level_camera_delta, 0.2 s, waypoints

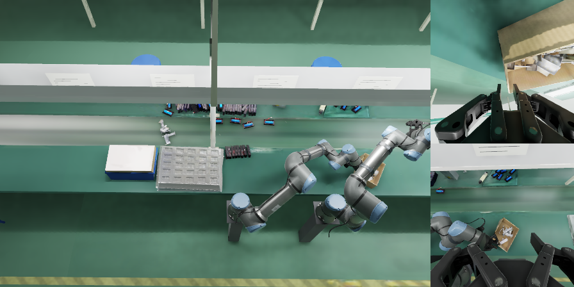R 1139 1776 1053, -1 89 46, 100 1 -1, 87. L 1078 2193 973, 59 71 -38, 66 -16 73, 27. Camera 2286, 1 87 50, 100 -1 0

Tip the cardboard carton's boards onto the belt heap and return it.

R500500500500500500500 L505515497500500500499
